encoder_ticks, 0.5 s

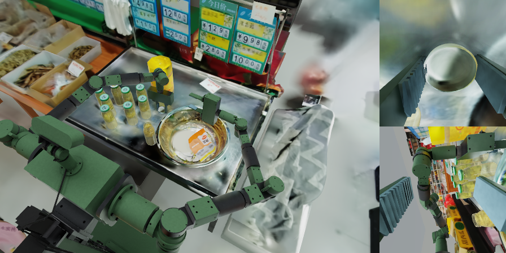R joints -22 53 18 -75 159 50 11, 597 -123 252, 9 99 -6, -17 -4 -98, 67. L joints -9 100 42 -34 -135 78 -41, 635 113 15, -7 -1 -100, 11 -99 0, 50. Camera -98 -491 1109, 52 28 -81, 48 -88 0
1796,2652,2248,1199,3852,2611,2175,67,1945,3191,2523,1659,510,2941,1581,50

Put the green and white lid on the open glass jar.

1803,2652,2244,1198,3850,2608,2185,68,1886,3184,2504,1637,500,2982,1576,39
